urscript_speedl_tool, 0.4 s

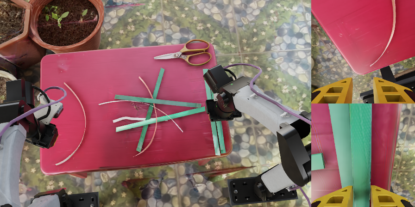R 208 992 267, 0 100 1, 100 0 9, 15. L -316 881 172, 0 100 0, 94 0 -33, 18. Camera 1013, 0 95 30, 100 0 0

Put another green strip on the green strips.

speedl(in_tool([-0.002, 0.001, 0.001, 0.00, 0.00, 0.00]), a=5) # right
rq_move(180) # right
speedl(in_tool([0.000, 0.000, 0.000, 0.00, 0.00, 0.00]), a=5) # left
rq_move(205) # left
